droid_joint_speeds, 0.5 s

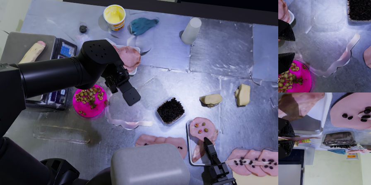R joints 67 -14 -32 -129 69 -35 -16, 237 -282 54, 90 37 -23, 22 9 97, 4. L joints 25 157 28 -119 46 1 -52, 389 137 195, 0 0 -100, -67 75 0, 24. Camera 154 20 991, 28 4 -96, 14 -99 0

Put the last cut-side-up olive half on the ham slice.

[0.22, -0.20, -0.10, -0.41, -0.36, 0.31, 0.87, 0.74, 0.00, 0.00, 0.00, 0.00, 0.00, 0.00, 0.00, 0.74]
